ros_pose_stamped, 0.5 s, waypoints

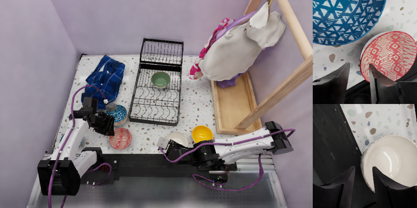R 35 -70 87, 38 54 -75, 91 -38 18, 33. L 147 248 66, 23 -38 -89, -40 -88 27, 35. Camera -178 4 944, 49 0 -87, 0 -100 0
right_pose: {position: {x: 0.0348, y: -0.0699, z: 0.0874}, orientation: {x: -0.761, y: -0.544, z: -0.332, w: 0.117}}
right_gripper: {position: 0.0335}
left_pose: {position: {x: 0.1475, y: 0.2482, z: 0.0664}, orientation: {x: 0.957, y: -0.179, z: 0.153, w: 0.171}}
left_gripper: {position: 0.0348}

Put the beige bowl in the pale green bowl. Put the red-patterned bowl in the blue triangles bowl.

right_pose: {position: {x: 0.0347, y: -0.0689, z: 0.0859}, orientation: {x: -0.761, y: -0.547, z: -0.329, w: 0.118}}
right_gripper: {position: 0.0305}
left_pose: {position: {x: 0.1448, y: 0.2476, z: 0.0634}, orientation: {x: 0.957, y: -0.179, z: 0.149, w: 0.172}}
left_gripper: {position: 0.0309}
